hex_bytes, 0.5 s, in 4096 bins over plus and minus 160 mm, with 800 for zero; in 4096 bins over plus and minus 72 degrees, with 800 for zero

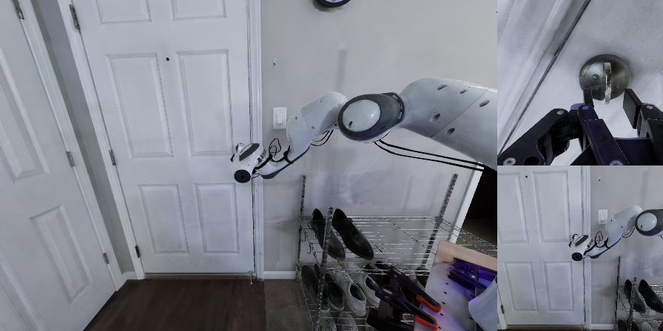R -53 159 936, -5 -16 99, -86 51 4, 35. Camera 473, -1 27 96, 100 4 0

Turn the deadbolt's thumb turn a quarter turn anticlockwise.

7FE80289880180380899B
